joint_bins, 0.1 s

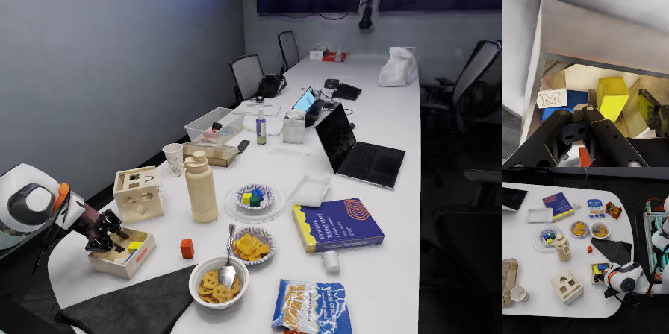R joints 98 58 -42 -135 32 167 100, 395 226 49, 32 -40 -86, 89 44 13, 44. Camera 36 -407 677, 76 38 -53, 42 -91 -4

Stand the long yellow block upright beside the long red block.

125 130 130 129 129 130 127 129
